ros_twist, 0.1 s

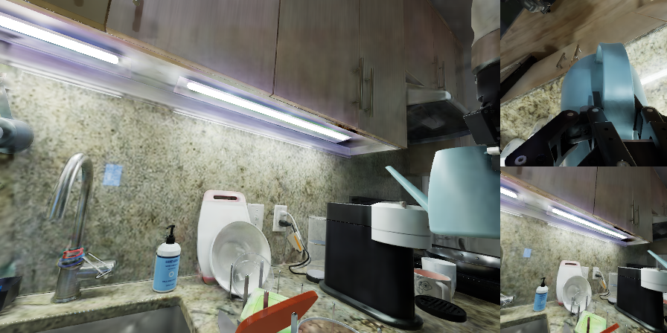R 393 -41 382, 4 -10 -99, 72 69 -4, 28. Camera 492 490 292, 67 -73 14, -74 -66 9

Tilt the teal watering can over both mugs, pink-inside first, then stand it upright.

twist: {linear: {x: -0.029, y: -0.138, z: -0.037}, angular: {x: 0.20, y: 0.28, z: -0.41}}
gripper: {position: 0.001}
